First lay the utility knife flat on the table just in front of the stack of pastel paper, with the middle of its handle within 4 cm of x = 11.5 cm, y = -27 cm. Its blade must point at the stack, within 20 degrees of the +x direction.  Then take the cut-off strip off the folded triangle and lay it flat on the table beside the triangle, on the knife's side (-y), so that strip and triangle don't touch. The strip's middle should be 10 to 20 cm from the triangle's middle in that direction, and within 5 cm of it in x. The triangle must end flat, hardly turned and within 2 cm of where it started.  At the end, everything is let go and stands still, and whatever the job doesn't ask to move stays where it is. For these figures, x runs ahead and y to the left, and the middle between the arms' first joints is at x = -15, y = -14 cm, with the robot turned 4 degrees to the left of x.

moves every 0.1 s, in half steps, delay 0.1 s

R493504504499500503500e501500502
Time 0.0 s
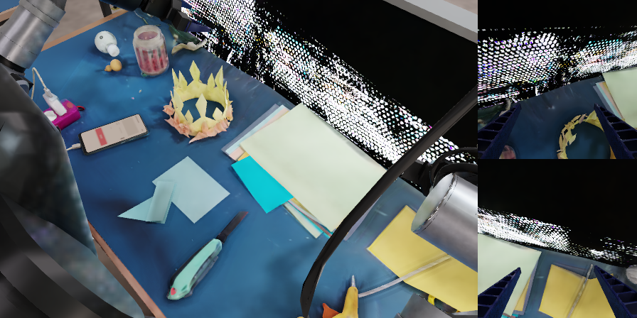C553 R589627334542558570586500449104e517606243 L479628446573557537546499411104e389613376

R474516515498498507500e500502506
R445532531496494514500e499504511
R415548542493492522500e500506517
R388558549488492527500e500506523
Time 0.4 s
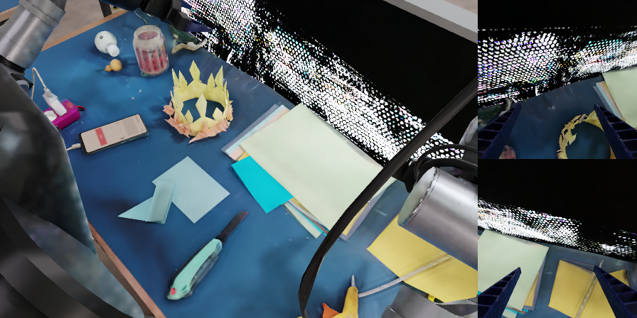C553 R578633339534564569587507450104e517606245 L479628446573557537546499411104e389613376

R369566549483492531500e499508528
R350570543480490534500e496508533
R338572532478490533500e494510532
R330570516472492531500e494510532
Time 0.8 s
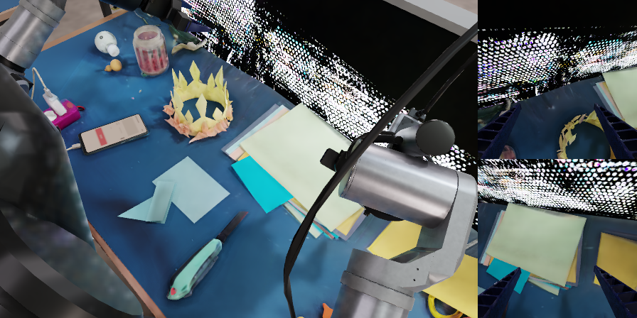C553 R549648347513579559585522452104e516608250 L479628446573557537546499411104e389613376

R329566499469492527500e495508534
R334560483467494522500e493508534
R340556466463496517500e491508535
R353546453464494512500e493506534
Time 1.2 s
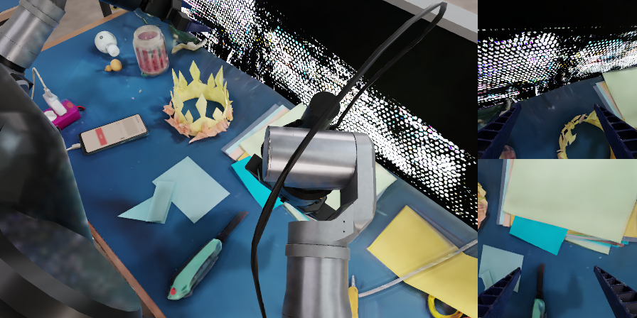C553 R514662343497593538581525447104e515610257 L479628446573557537546499411104e389613376

R371538443465496508500e491506530
R391532436466498501500e491506529
R410526434472496497500e492504526
R427518436475496496500e493502522
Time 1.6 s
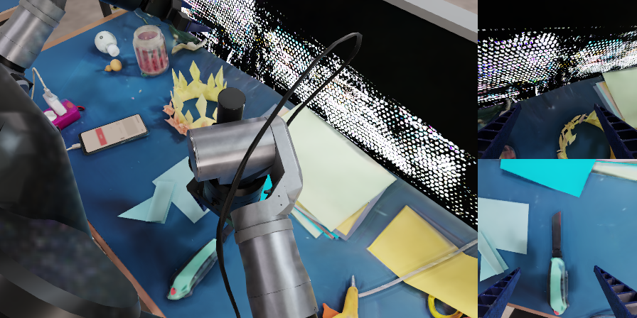C553 R493668331494598517581515443104e513611262 L479628446573557537546499411104e389613376

R445512443478498493500e494502521
R459508455483498493500e494502519
R471506465487498494500e496502512
R485502480494498496500e498500507
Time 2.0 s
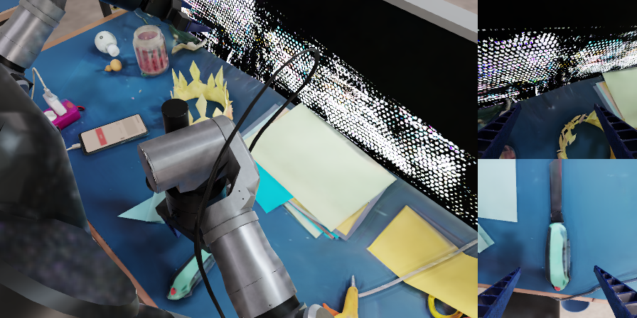C553 R482671319499600501581501442104e512611266 L479628446573557537546499411104e389613376

R494500494e499500503
hold
hold
hold
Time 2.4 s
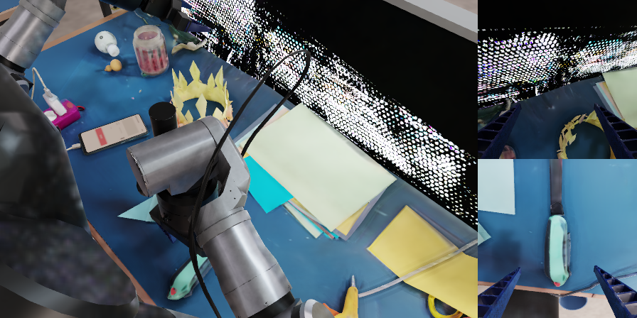C553 R481671318499600500582501443104e512611266 L479628446573557537546499411104e389613376

hold
R500506500498500501465
R501512502498500501465
R499510504500500500478e522482509
R499510504500500500495e530474513
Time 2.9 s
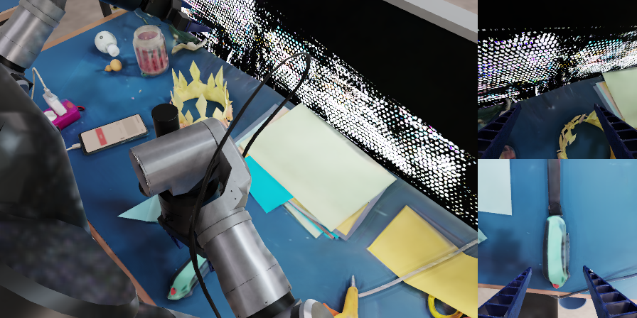C553 R481672319498600500582501442070e513610267 L479628446573557537546499411104e389613376

R508512504
R503512503
R501512504e520480510
R501514504e525474512
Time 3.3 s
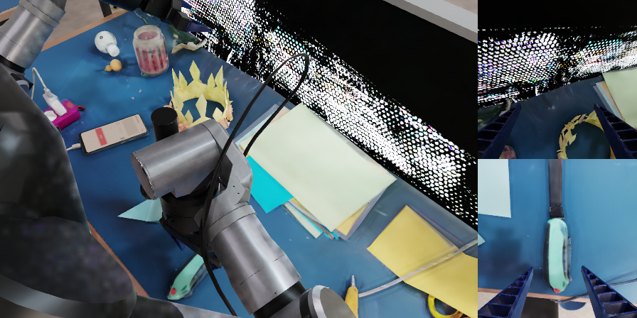C553 R481675319499600499582501443069e516608268 L479628446573557537546499411104e389613376

R507510502
R502512499
R501514502500502500500
R500512500e517480511
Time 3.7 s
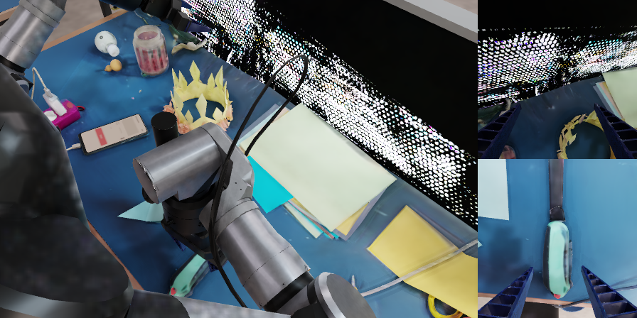C553 R482677320500600499582500442069e519604270 L479628446573557537546499411104e389613376

R497512499e520476514
R507512502
R500512500
R501512502
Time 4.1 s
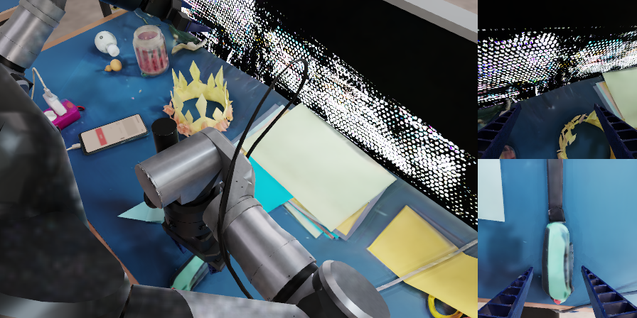C553 R482680319500600499582500442069e520602271 L479628446573557537546499411104e389613376

R498514501
R497512499e506492506
R496510499e507490508
R503510501
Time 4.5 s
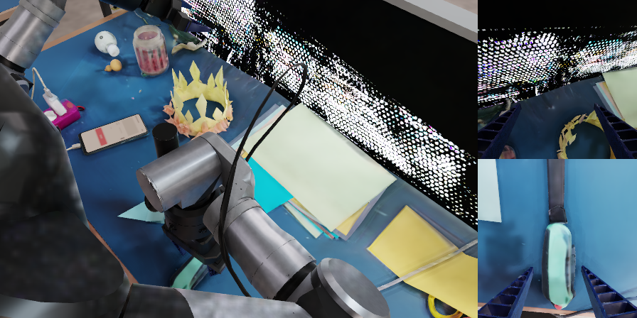C553 R482682319499600499582500442069e521602272 L479628446573557537546499411104e389613376

R500510500
R500510500
R498510501
R496512501
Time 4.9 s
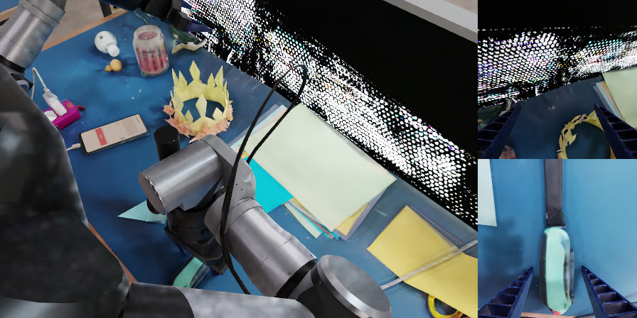C553 R482683320500600499582500442068e521602272 L479628446573557537546499411104e389613376

R500500500
R500500500
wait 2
R500498500500500500460
R500496500500500500460
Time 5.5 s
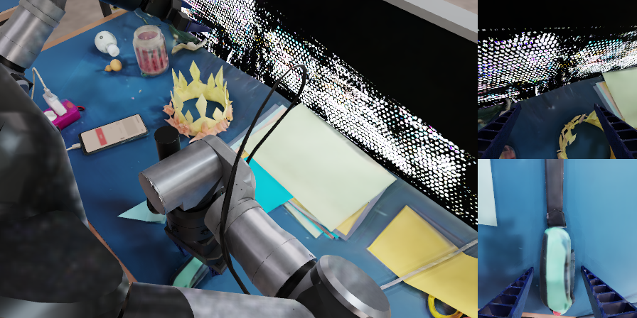C553 R482683320499600499582500442054e521602272 L479628446573557537546499411104e389613376

R500498500500500500466
R501498502500500500474
R501490502500500500474
R501482502500500500474
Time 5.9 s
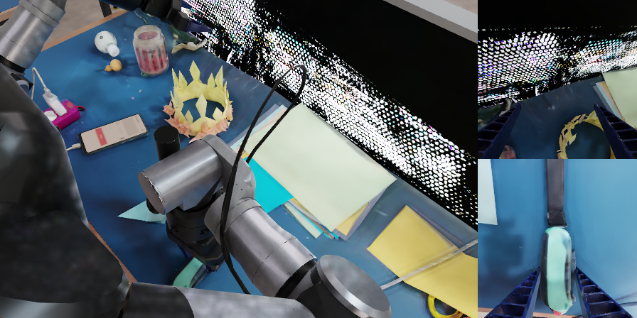C553 R482683319499600499582500442047e521602272 L479628446573557537546499411104e389613376

R501468502
R503458501
R501472504e514480510
R501492504e509486508
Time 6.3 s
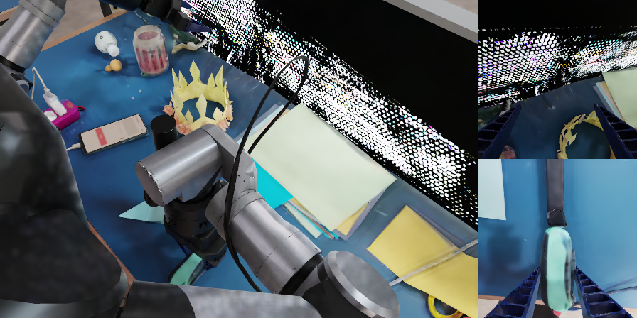C553 R482677319499600499582500442047e522600273 L479628446573557537546499411104e389613376

hold
hold
hold
R516498499502506499490
R532496493502510499490
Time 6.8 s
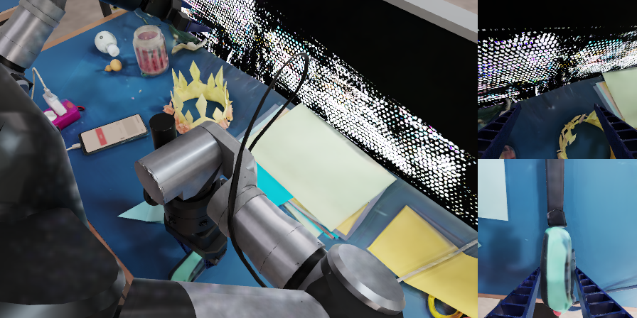C553 R483677319499600499581500441047e524597272 L479628446573557537546499411104e389613376

R550496487500514500490
R561496486500516500490
R542498492500512500490
R535502492500510500490
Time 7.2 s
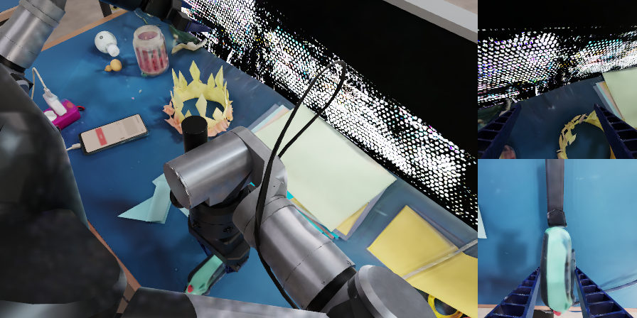C553 R494676317500600499575500434047e528594266 L479628446573557537546499411104e389613376

R541502490503510501490
R549502488500512500490
R527502493500508500490
R516512497500506500490
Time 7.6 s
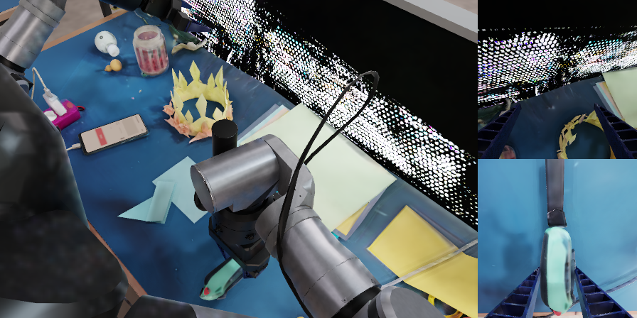C553 R502676315500600500570500429047e530592261 L479628446573557537546499411104e389613376

R511520496500508500490
R511520496500508500490
R509518495
R507514496500504500490
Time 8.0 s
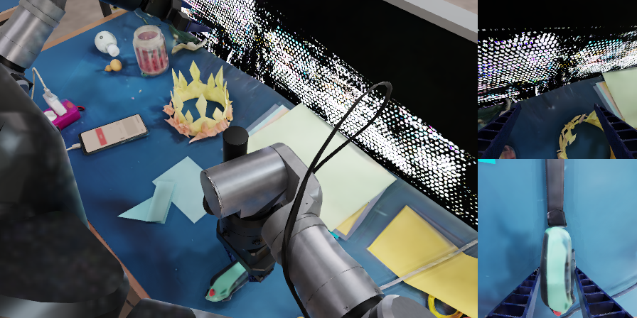C553 R504679315500600501568501426047e530593260 L479628446573557537546499411104e389613376

R503512497
R501514497
R499516498500502500490
R495514498
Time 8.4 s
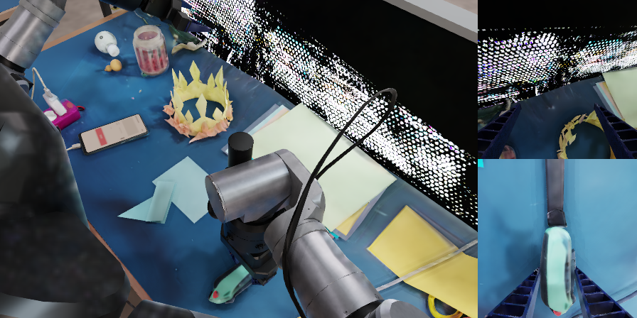C553 R505682315500600501566500425047e529593259 L479628446573557537546499411104e389613376

R495508498
R496504499
R496502501
hold
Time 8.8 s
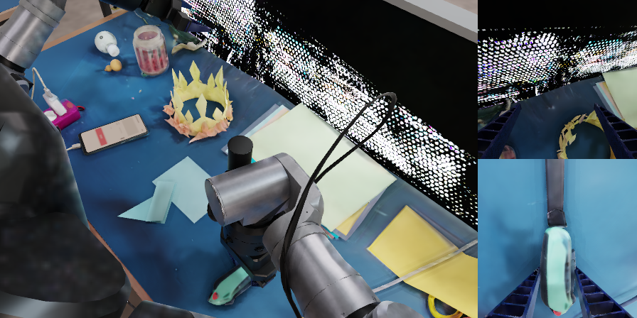C553 R504683315500600501566500425047e529594259 L479628446573557537546499411104e389613376

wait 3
R500500500500502500528 L495504474491492505500
R500500500500502500528 L488508447483482512500
R500496500500500500522 L491508429485484512500
R500490500500500500505 L491508429487486511500
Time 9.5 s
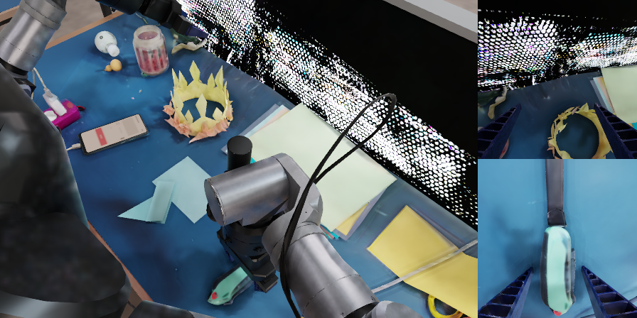C553 R504683315500600501565501424073e529594259 L477630438566565539555494417104e390615374

R500488500 L489510432489488510500
R504476501 L489506432488488508500
R508464497 L486510429486486509500
R508460499 L489508430486486509500
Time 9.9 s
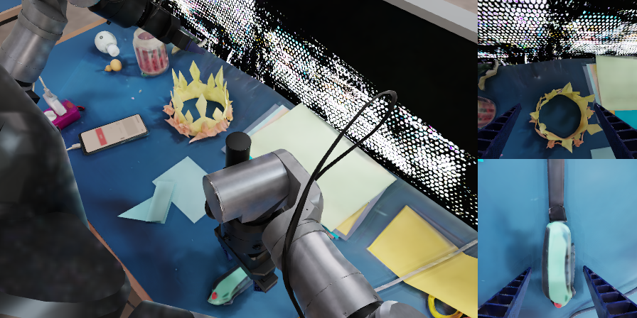C553 R504680314499600500565501424074e530593259 L474632425557572539564491423104e392617370

R518456492 L489508430486486509500e504500501
R528450484 L489508430487486511500e503494509
R533448480 L487508432487486513500
R535450478 L491506431487486511500
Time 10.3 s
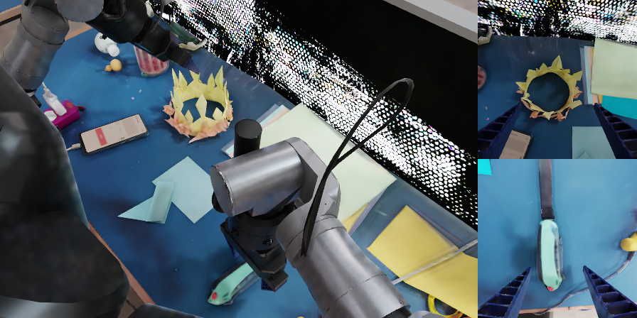C553 R508670311499600500565501424074e533586254 L470635409545582536575488434104e392615373

R542452475 L492508429486486509500e459432596
R543456472 L484512436487488513500
R542458473 L488512434487488513500
R542458473 L487512432487486513500e515426569
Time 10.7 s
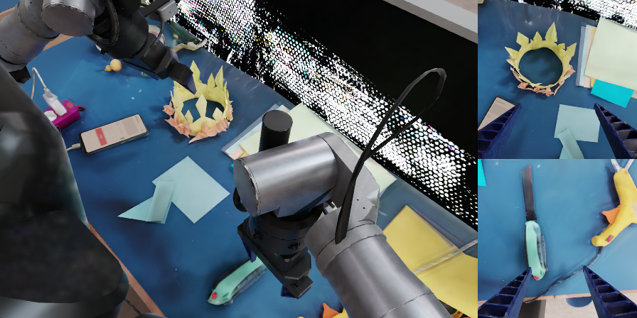C553 R516661305500600500566500424074e536578247 L468638394534589530583486446104e391605386

R542460473 L486512435489488512500
R536468475 L487514437489488510500
R530472477 L488520434487488511500
R527474480 L487520439487488511500e538468519
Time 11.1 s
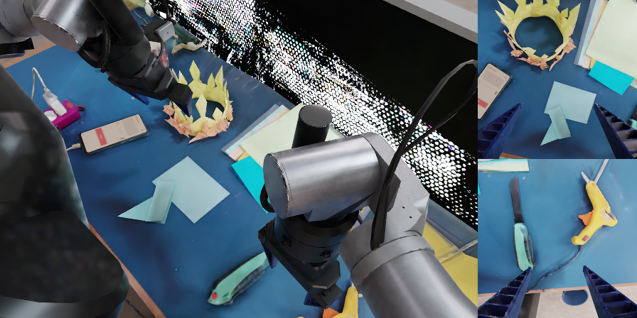C553 R523654300500600500566501424074e537571241 L466641382525594525589488456104e395596394

R522478484 L489528443487486511500e534484507
R517482488 L488538447487484511500
R515486488 L489542443485486512500
R511492494 L490552457485486512500e514508493
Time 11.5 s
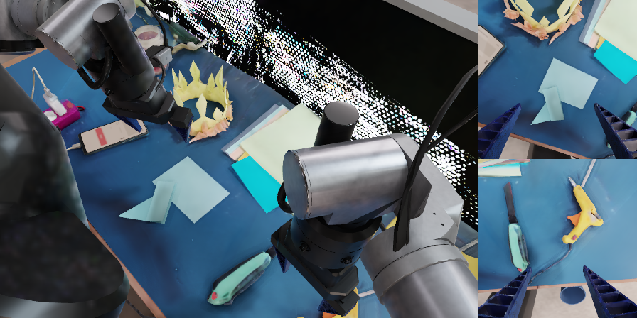C553 R527650297500600501566501425074e537567237 L463648368514598516595491469104e401594394

R504496499 L490564470485486512500e506500498
L491564480487486513500
L493564486487484513500
L496560493489486510500e500500500
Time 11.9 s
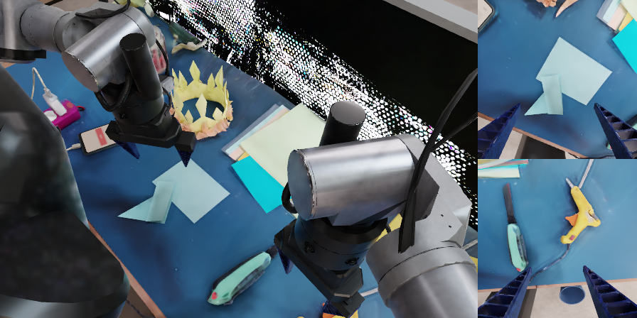C553 R527650297500600501565501424074e537566237 L462659363506599508597496478104e403596393

L496550499490488508500e501490508
L497538503494490506500
L499522503497494503500
L499520498
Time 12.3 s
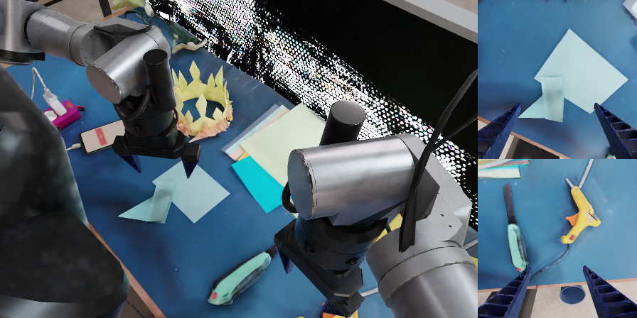C553 R527650297500600501565501424074e537566237 L461669363501600502599499486104e403597393

L497522499499500503500e504492505
L497522499e506490506
L500516506500498500500
L499514503
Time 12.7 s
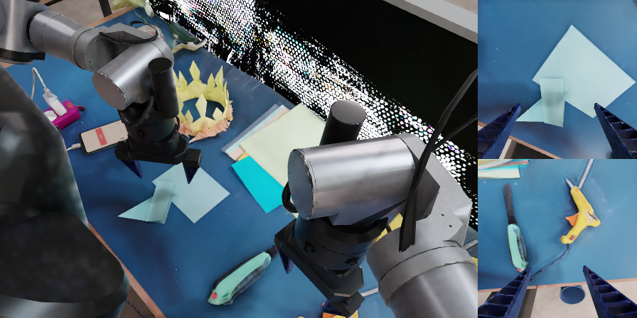C553 R527650297500600501565501424074e537566237 L462673362501600501599499487104e404596393

L496516501499498503500
L498516501
L499514498
L497508499
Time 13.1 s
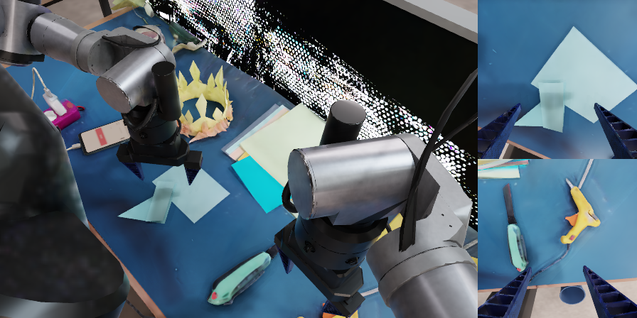C553 R527650297500600501565501424074e537566237 L461675363500600500599500488104e404597392

L497504499
hold
hold
L498508501498500501464
L496514501498500501464
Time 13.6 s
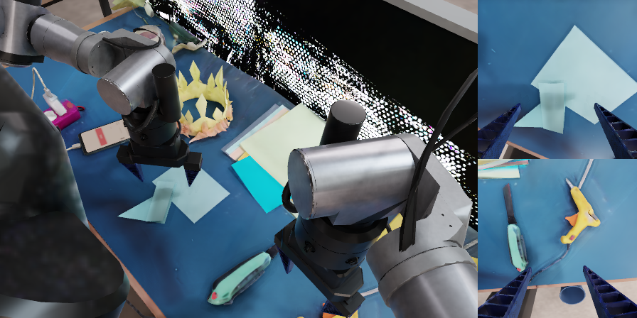C553 R527650297500600501565501424074e537566237 L461676363500600500599500487090e403597392

L496510499500500500478
L496510499500500500495
L497512499
L496508501
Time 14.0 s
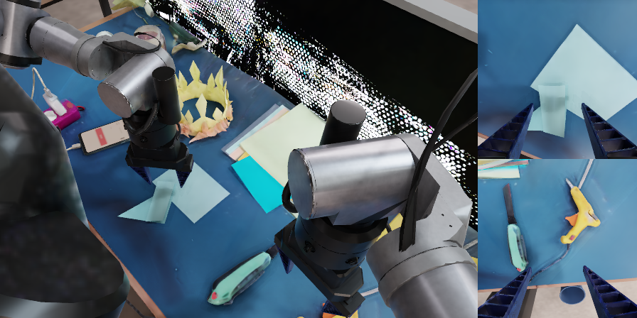C553 R527650297500600501565501424074e537566237 L461678363500600500599500488068e403598392

L498510501
L500512500
L497510499
L499510498
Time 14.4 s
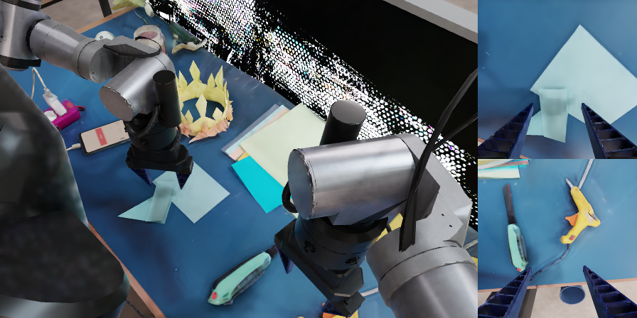C553 R527649297500600501565501424074e537566237 L460680363500600500599500488068e402599391

L499514498
L499510498
L500508500
L500508500
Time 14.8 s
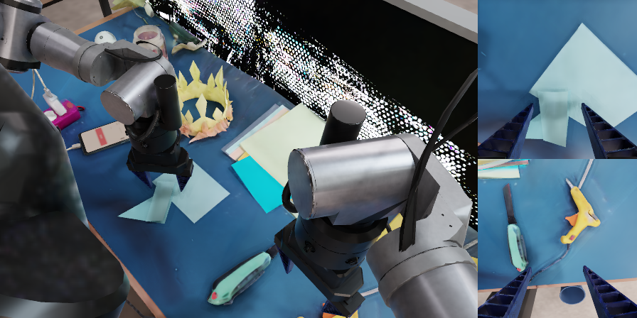C553 R527649297500600501565501424074e537566237 L460682363500600500599500488068e402599391

L497510499
L499510498
L499510498
L500500500
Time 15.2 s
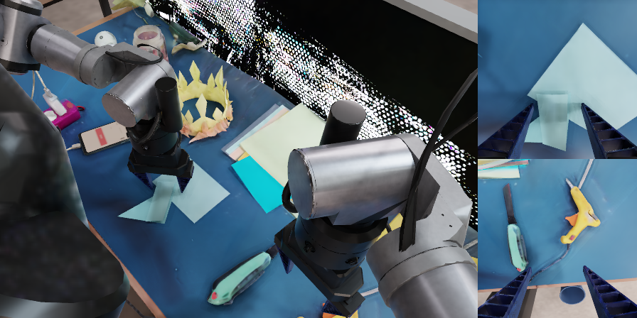C553 R527649297500600501565501424074e537566237 L460684363500600500599500488068e402600390

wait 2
L498498501
hold
L500496500
L500494500
L500496500500500500466
L501496502500500500466
L501496502500500500480
